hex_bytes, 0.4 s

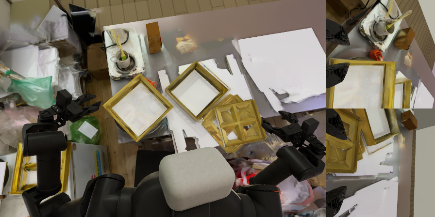R 527 904 192, -27 59 76, 95 2 32, 92. L -317 859 249, 50 67 55, 74 0 -67, 35. Camera 1102, 0 97 23, 100 0 0

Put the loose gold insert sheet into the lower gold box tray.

8008008008008008000007B07B271482D7DE7D49FF
